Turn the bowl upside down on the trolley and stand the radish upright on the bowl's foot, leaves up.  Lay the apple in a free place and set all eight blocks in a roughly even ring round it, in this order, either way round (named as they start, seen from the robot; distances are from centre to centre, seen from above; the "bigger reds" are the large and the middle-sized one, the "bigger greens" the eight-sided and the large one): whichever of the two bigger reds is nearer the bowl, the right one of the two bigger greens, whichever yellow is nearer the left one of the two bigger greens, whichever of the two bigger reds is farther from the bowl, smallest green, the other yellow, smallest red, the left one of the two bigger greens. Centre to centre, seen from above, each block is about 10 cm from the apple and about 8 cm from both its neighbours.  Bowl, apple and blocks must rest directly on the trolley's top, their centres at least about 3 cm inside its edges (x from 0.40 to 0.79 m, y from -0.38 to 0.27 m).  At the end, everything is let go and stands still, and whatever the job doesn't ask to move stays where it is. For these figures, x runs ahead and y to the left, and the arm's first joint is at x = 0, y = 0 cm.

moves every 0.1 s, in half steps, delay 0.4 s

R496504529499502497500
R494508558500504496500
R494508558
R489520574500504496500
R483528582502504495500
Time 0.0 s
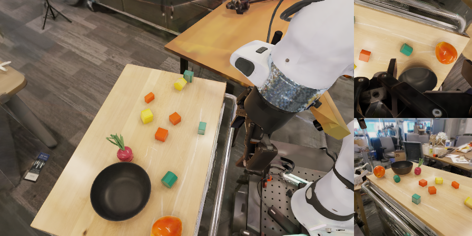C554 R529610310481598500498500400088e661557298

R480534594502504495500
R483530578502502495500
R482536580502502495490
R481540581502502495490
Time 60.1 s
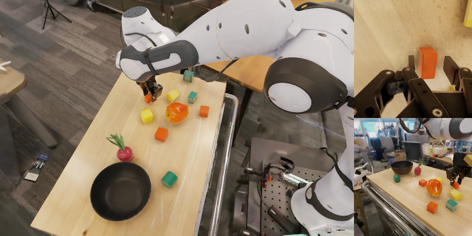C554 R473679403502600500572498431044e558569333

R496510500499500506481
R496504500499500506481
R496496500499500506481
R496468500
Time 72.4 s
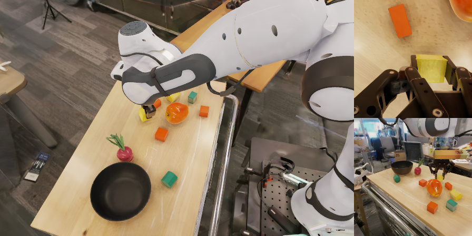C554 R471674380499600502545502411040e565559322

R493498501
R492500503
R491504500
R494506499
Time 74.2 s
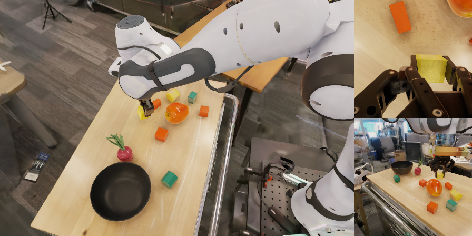C554 R470670380500600499544500410040e566558322

R621470473504494495490
R600486477504494495490
R601496475505494498490
R604502474506494501490
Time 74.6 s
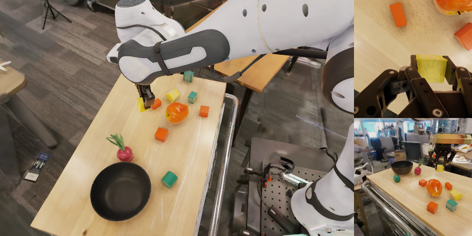C554 R473658379498600498544499410039e571555321

R613506473506494501490
R590504479505494502490
R593506478505494502490
R596512477505494502490
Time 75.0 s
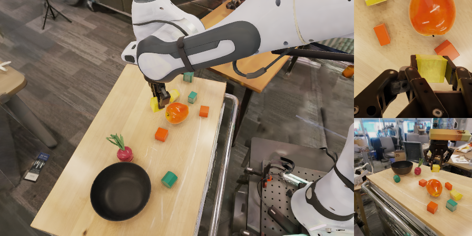C554 R487655375500600497545497411039e583549319

R608518474505492502490
R588514480505494502490
R589522478505492502490
R589530478505492502490
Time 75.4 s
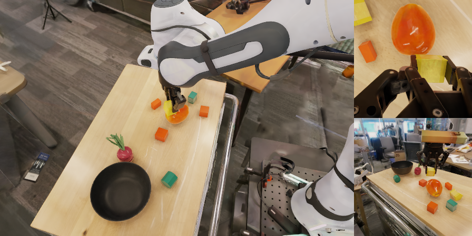C554 R498657372501600497545497411039e592545317

R596542477505492502490
R576532481505492504490
R564542485505492504490
R549548489505490504490
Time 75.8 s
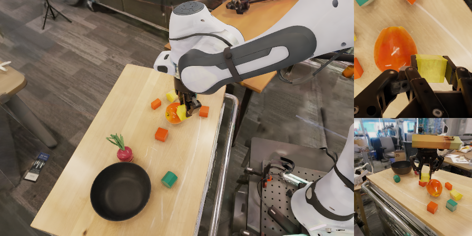C554 R509660369501600497546497411039e600543315

R542554490505490502490
R536548494505490502490
R527544499505490502490
R521540503505492502490
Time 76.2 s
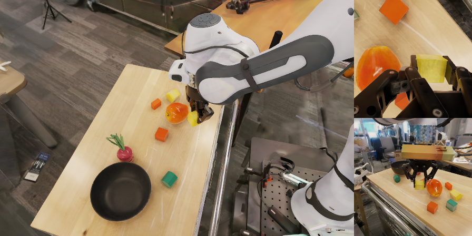C554 R516665367501600497546497411039e604542314

R515538505505492502490
R513536506504492500490
R511528505504492500490
R511526505504492502490
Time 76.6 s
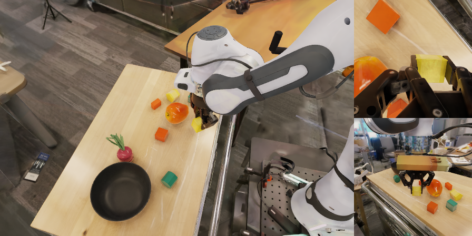C554 R520671366500600498547498412039e604542314

R509526504504492502490
R510528502504492502490
R510528502502492501490
R510524502502492501490
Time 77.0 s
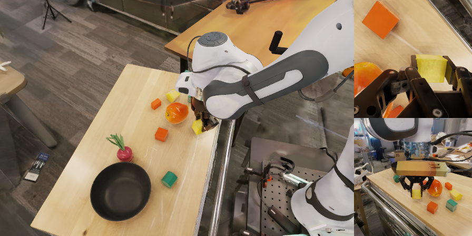C554 R520675366500600499547499412039e602543315

R510518502502494501490
R508514501501494503490
R508510501501494503490
R507508499501494503490
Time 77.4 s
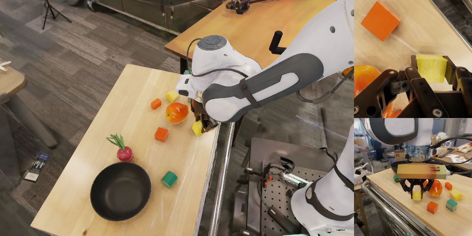C554 R520677366501600499547499412039e601543315

R507508499501494503490
R507508499501494503490
R506506496
R502502495
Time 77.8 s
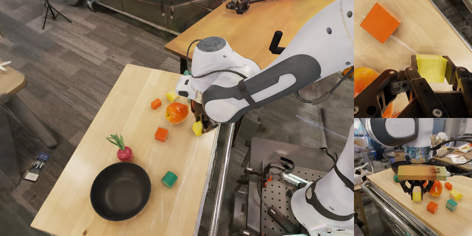C554 R520678367501600499547499412039e600543315

R502502495
R502502495
R502502495
R502502495
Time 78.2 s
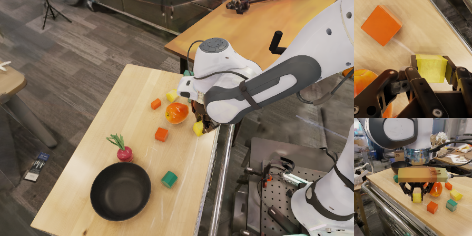C554 R521679367500600500549500413039e600543316

R502502495
R502502495
R502502496
R503502497
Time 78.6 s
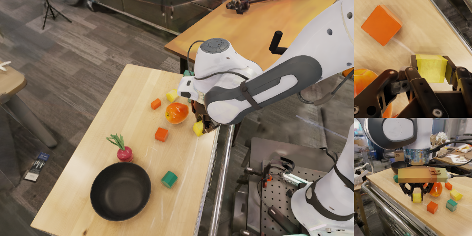C554 R521679367499600500550500413039e601543315

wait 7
R503500499501502498523
R503500499501502498523
R503474499501502498523
R496444505500502500516
R472420483502494501506
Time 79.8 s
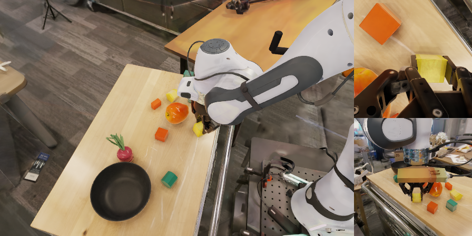C554 R521679367499600500550500413039e601543315

R454406460503486503500
R441416441505482504500
R437434430505482504500
R439450431504482502500
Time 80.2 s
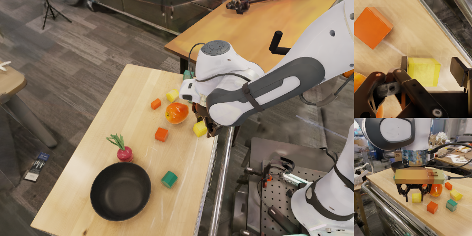C554 R523678365501600498551498414063e602543315

R438462433504482502500
R437466435504482502500
R433468433502484501500
R432470431502484501500
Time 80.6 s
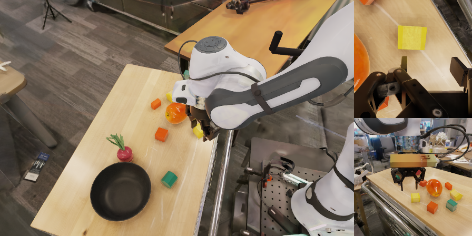C554 R517670354500600498559499419062e607542312

R429474429502484501500
R427478428502484501500
R427484433500486500500
R430488440500488500500
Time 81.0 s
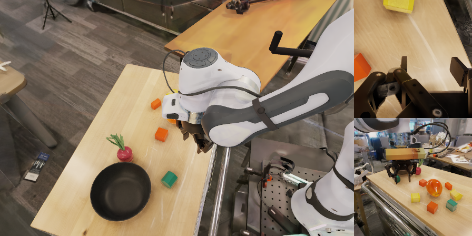C554 R511668342500600499568499427062e607542310

R435488449497492501500
R442488459497494501500
R447488467
R453488473497498501500
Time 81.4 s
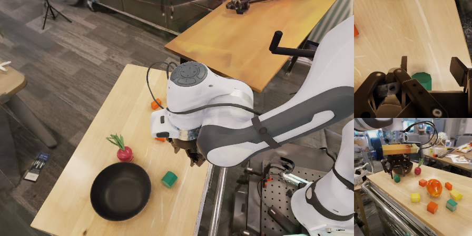C554 R504667330500600501576501435062e605542309

R456488476
R457488479497500501500
R457488479
R459488479497500501500
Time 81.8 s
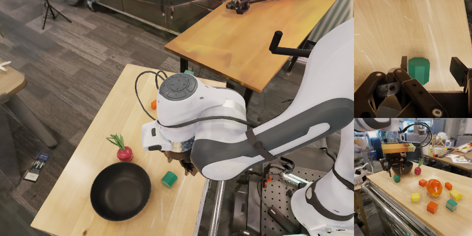C554 R500667324500600501579500439062e601542308

R459488479
R460488482
R464486488
R466486492
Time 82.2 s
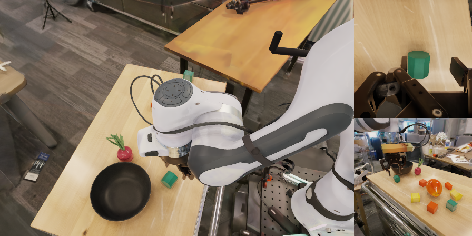C554 R498668321501600501581500441062e600542308

R468484494
R468484494
R469484495
R474486495
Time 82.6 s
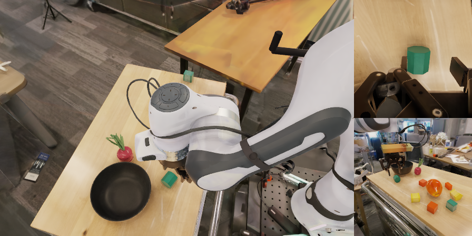C554 R497668319501600501581500442062e598543307

R481492498
R491498500
hold
hold
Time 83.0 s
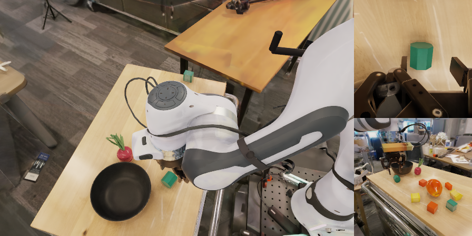C554 R495667319500600501581500441062e598543307

R504500502
R504498502
R504498502
R504498502
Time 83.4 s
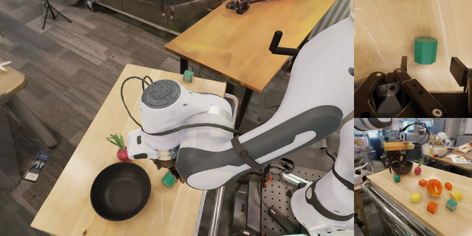C554 R493666318500600500580500440062e596543307

hold
hold
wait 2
R503518499499498502500
R504536500
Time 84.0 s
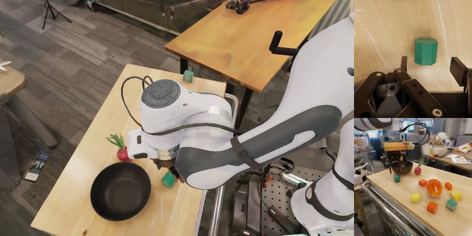C554 R493667319500600500580500440062e595543307

R503554499
R497566501
R495562502
R493554501
R493544501
R491538500
R493528501499496502482
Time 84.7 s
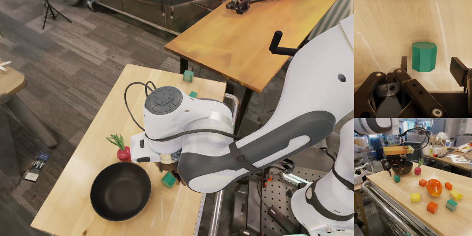C554 R494672318501600500580499440062e594544307

R493522501499496502482
R492516503500496504468
R490514502500496504478
R490514502500496504464
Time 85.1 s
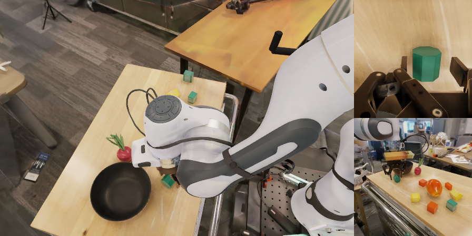C554 R494678318501600500580499439059e590545308

R493514501500496504471
R493508501500496504463
R495500502499496502463
R495472502499496502463
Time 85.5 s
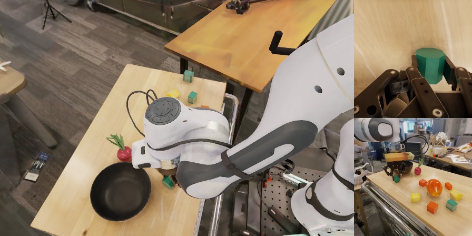C554 R494678318501600500579499439037e589545308

R495442502
R495444502
R497454503
R501476503
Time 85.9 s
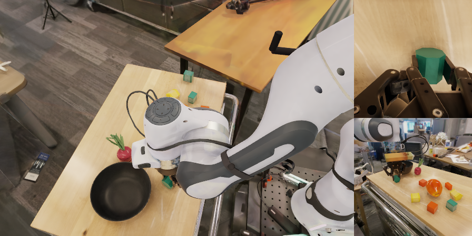C554 R494678318501600500580499439037e590545308

R503490503
hold
hold
hold
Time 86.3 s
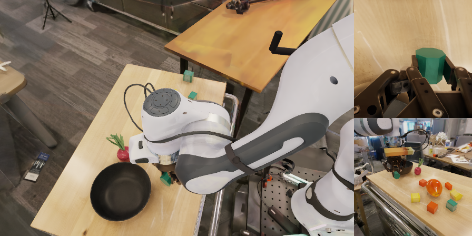C554 R493672318500600500579500439037e592544308

hold
hold
hold
hold
hold
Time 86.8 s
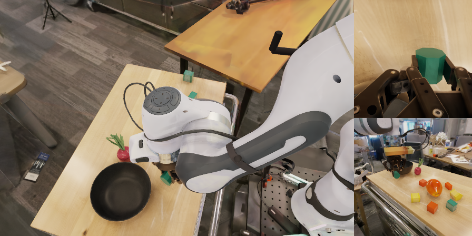C554 R493671319500600499580499440037e593544308

hold
hold
hold
R492490527502510501490
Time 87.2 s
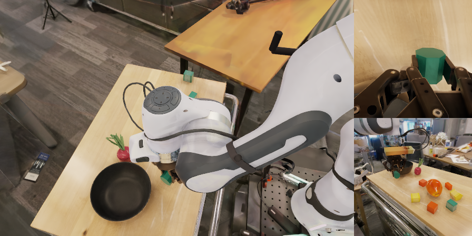C554 R493671319500600499581499441037e593544308

R484478552502520501490
R480474559502522501490
R473476571500528500490
R470484578500532500490
R464490585501536498490
R468500562501530498490
R463508564501530498490
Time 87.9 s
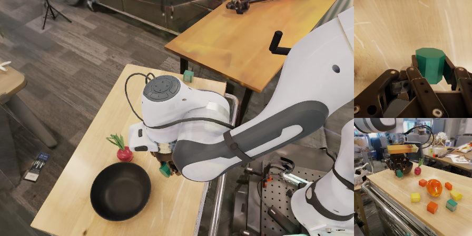C554 R492668327499600500576500435037e593544309

R457512566499532497490
R453512580499536497490
R458512565499530497490
R458514569499530497490
